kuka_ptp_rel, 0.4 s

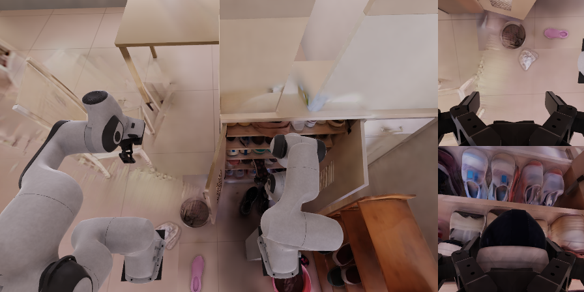R joints -12 82 -1 -109 158 120 -48, 446 -345 -332, 73 16 -66, -20 98 2, 77. L joints -1 -41 0 -154 1 113 45, 326 303 295, -2 0 -100, -100 2 2, 85. Camera -99 -42 1089, 48 -1 -87, -3 -100 -1

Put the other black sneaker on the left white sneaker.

R: PTP_REL {A1 -2.32, A2 1.46, A3 5.52, A4 10.72, A5 4.56, A6 10.31, A7 -2.71}
R: GRIP(42.7)
